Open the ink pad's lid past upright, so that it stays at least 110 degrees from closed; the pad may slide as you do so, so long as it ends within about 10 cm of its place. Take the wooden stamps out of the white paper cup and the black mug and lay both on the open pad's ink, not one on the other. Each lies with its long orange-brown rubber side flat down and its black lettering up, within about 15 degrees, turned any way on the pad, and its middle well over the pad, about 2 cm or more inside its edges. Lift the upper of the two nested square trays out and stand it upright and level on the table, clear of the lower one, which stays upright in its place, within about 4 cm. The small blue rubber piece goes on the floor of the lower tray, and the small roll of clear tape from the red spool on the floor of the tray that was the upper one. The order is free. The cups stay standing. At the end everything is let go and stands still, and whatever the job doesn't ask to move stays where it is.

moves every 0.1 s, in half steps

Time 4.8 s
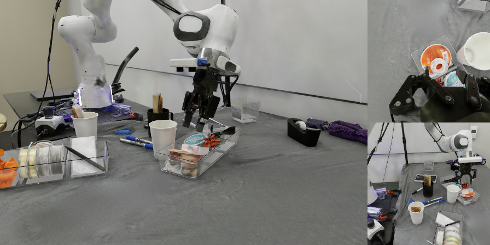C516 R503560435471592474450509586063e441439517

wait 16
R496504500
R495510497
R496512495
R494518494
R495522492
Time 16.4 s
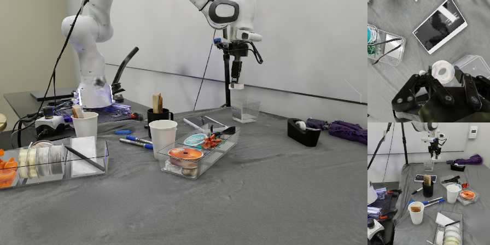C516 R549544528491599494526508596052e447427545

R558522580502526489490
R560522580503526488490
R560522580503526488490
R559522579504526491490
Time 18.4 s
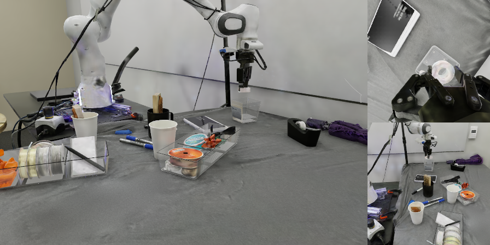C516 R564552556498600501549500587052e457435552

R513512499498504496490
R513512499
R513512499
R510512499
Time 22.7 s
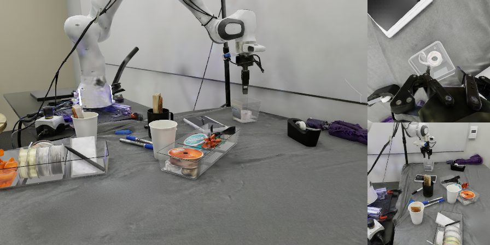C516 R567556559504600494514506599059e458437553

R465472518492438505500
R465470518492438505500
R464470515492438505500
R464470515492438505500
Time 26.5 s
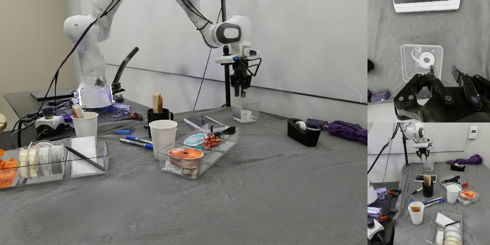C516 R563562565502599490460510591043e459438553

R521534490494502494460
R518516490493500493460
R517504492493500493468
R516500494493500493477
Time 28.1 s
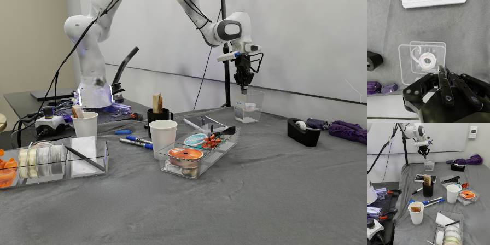C516 R568554563508599485462517591003e457436554

R462354504505500508498
R459392504505498508498
R459434504505498508498
R462472504506496509498
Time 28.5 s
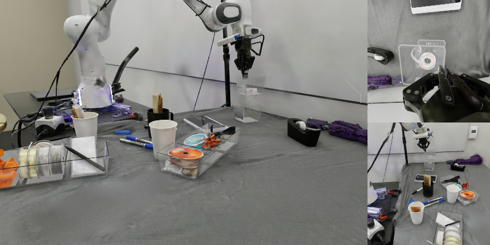C516 R567539563509598485463518591003e452429555

R462492507505496510498
R465496506505496510498
R470494506506498509498
R475490505506498506498
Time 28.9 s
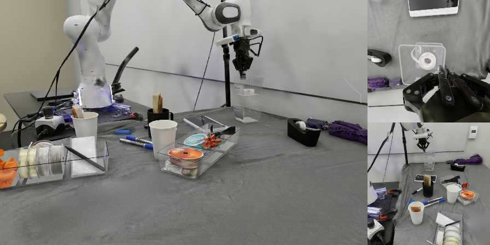C516 R565540564506599486462515591003e451429555

R482488502
R488488500
R494492501
hold
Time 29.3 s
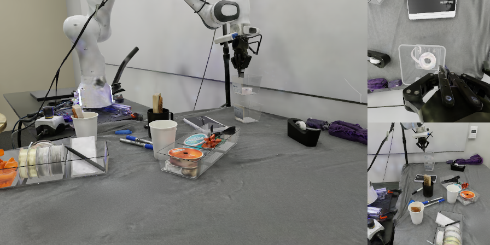C516 R563538564505599488461514591003e449427554

hold
R503504499
R503504499
R504502500
R506502499
R506502499
R506502499
R506502499
R506502499
R506502499
R506502499
R506502499
R506502499
R504502500
R504502500
R504502500
R508508477
R511516450
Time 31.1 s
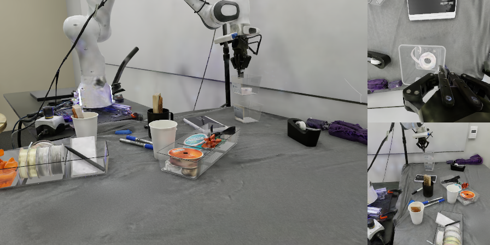C516 R562538562505599487462514591003e449427554

R513520428
R515524414
R516520413
R517516415
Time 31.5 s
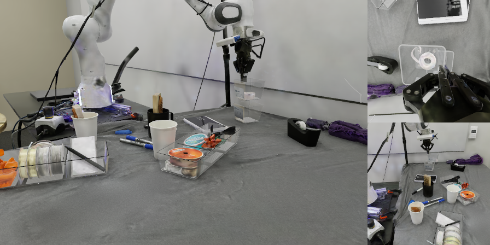C516 R563541549505599487463514592003e450429550

R517510418
R517504418
R517506418
R517508418
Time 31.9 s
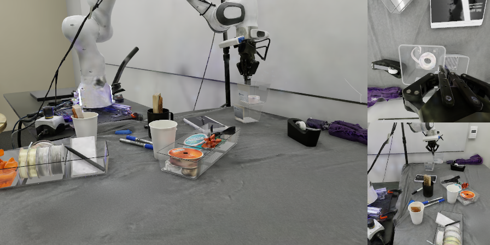C516 R565542536505599487463514592003e451431546

R517520423
R517530425
R519542431
R519552434
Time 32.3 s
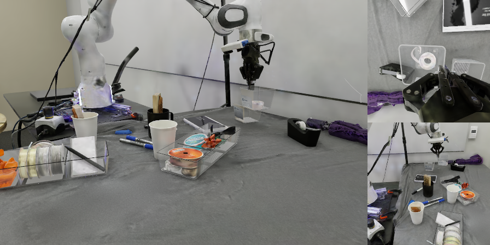C516 R566546524504599487463514592003e453434541

R519560438
R519564441
R518570450
R517574459
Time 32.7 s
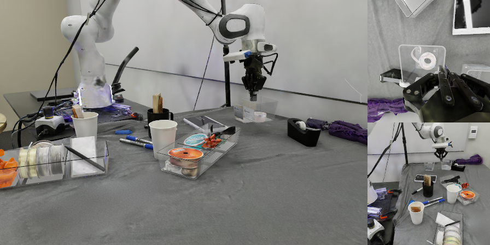C516 R567556515504599488463513592003e456440537

R515566474
R514558485
R513548492497494498498
R512542493497494498498
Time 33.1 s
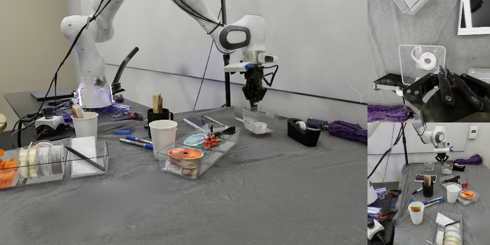C516 R567565513504599489463512592003e459446535

R510532495496494500498
R509524494496496500498
R510514495494496498537
R510510495495496497537
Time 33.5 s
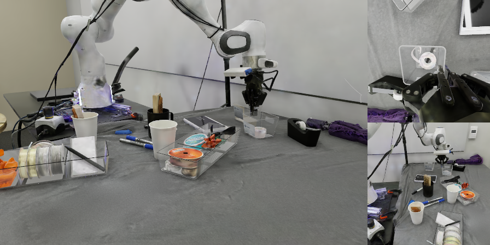C516 R568569513504599489463511592010e460448535

R509506494495496497534
R506504494496496500525
R503506495496496500517
R503506495496496500508
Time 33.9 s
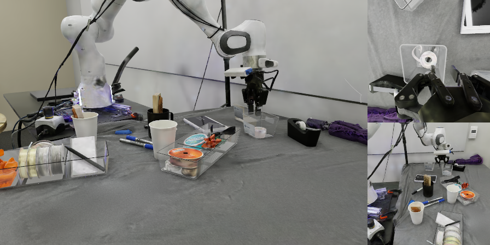C516 R568569513505599489462512592040e461448535

R499486502
R496466507
R493436510
R491410511
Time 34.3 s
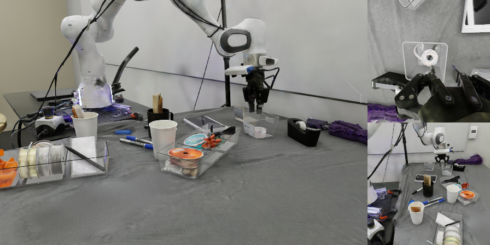C516 R570566513507599488461514591040e460446536

R486378507
R477356506
R473388509501500506500
R472428510504500505500
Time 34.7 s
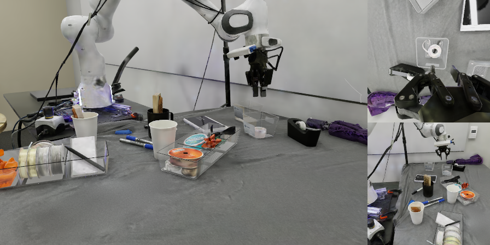C516 R571548512508598484462517591040e456440538

R470470514506500506500
R470496514507498507500
R469504515507498507500
R471502515507498507500
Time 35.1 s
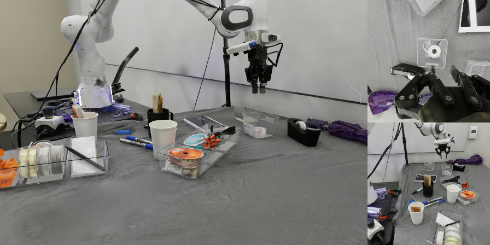C516 R570547512507599485462516591040e455438538

R478498512507500504500
R483492508
R490490505
R493490503
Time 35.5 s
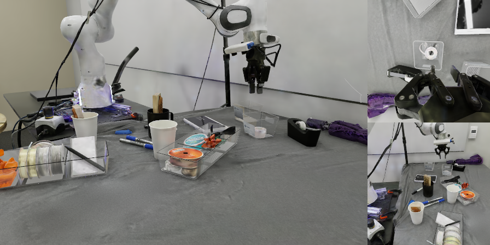C516 R568547514505599488461513591040e454437537

R497494501
hold
hold
R501504498
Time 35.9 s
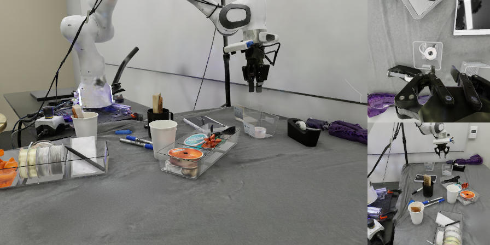C516 R567546514505599488461513591040e453436538

R503504499
R504502498
R504502498
R504502498
R504502498
R504502498
R504502498
R504502498
R506502499
R506502499
R506502499
R487478499499502502524
R469454497501502503524
R450432496501504506521
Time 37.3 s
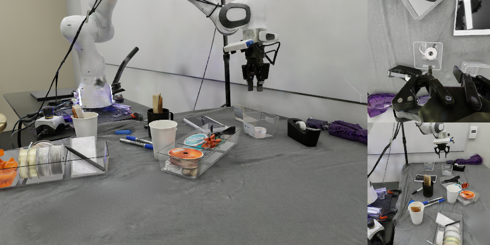C516 R567544513505599488462513592055e452435538

R431414496500504507512
R413414501501504510500
R401420505501504510500
R390436508502504511500
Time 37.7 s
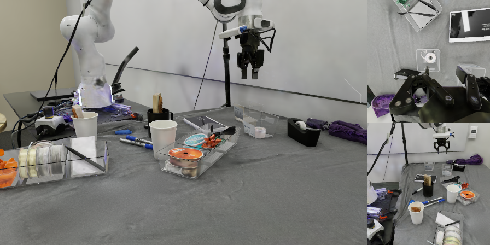C516 R559533512502599488465512593063e446428540

R383450508502504511500
R377464506502502511500
R374472507501502510500
R372478506501502510500
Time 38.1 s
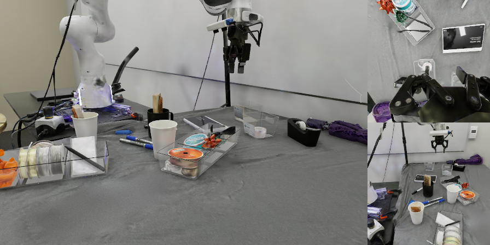C516 R545528511497599490467509594063e437420542

R372482506501504510500
R372486506499504509500
R372488506499502509500
R375490505499502509500
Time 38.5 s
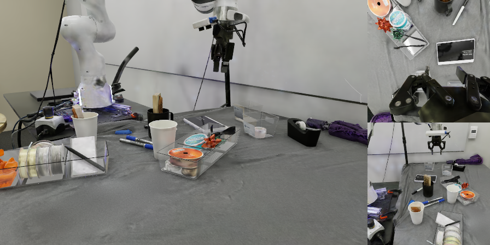C516 R529527510492599491469506595063e428415546

R377490506500502507500
R379490503498504506500
R379490503498504506500
R379490500498504506500
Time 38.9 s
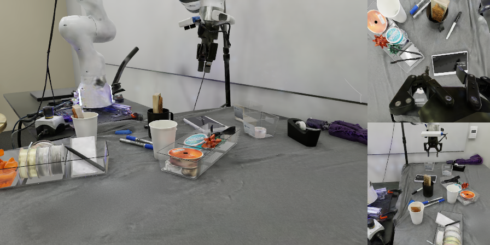C516 R514527510487599492471504596063e419410551

R381490499498502506500
R381490499498502506500
R381490499498502506500
R381490499498504506500
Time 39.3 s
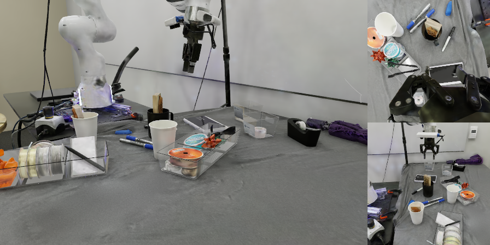C516 R499527509484598492473503596063e411408556

R381488499498504506500
R381490499498504506500
R380490501498502506500
R380494501498502506500
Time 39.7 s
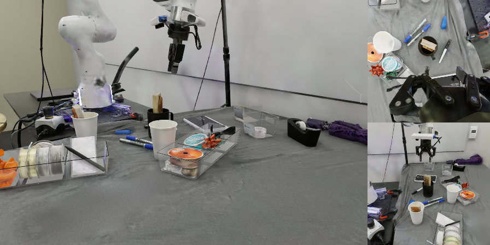C516 R484528508480598493476502597063e403406561

R382498502498504506500
R385508501498504506500
R387518501497504508500
R393532500497504508500
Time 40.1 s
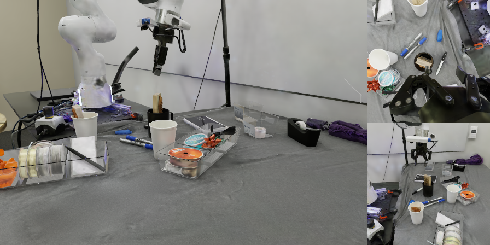C516 R469530508476597495479500598063e397405566

R401542498497504508500
R412556493496502507500
R422566488493502507500
R434576488493500507500
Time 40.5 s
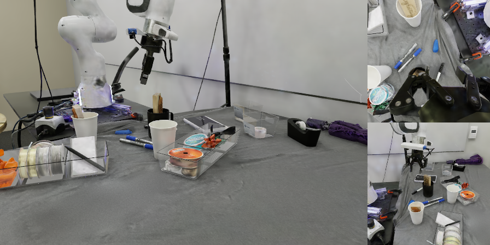C516 R457538508472596496482498598063e396406567

R444582487493502507500
R453590488495504508500
R460596488495504508500
R463598488496504507500
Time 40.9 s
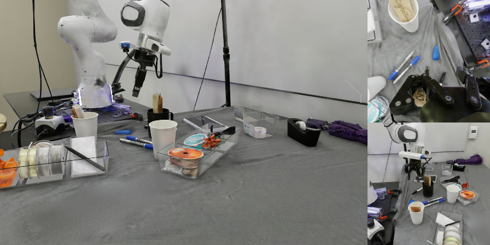C516 R450551508468595496484499599063e401406561

R466600490496504507500
R477572492497502505500
R479568491
R482560491496502502500
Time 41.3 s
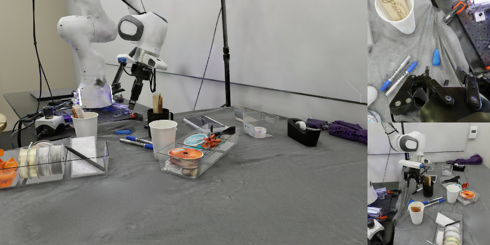C516 R446562508465594496485498599063e408407552

R482558488
R487544491
R488540492
R491534492
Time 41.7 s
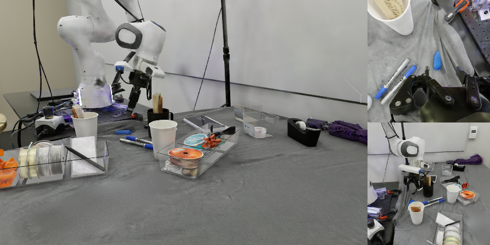C516 R443568507464593497486498599063e412409546

R492532490
R494528491
R495526492
R495524492
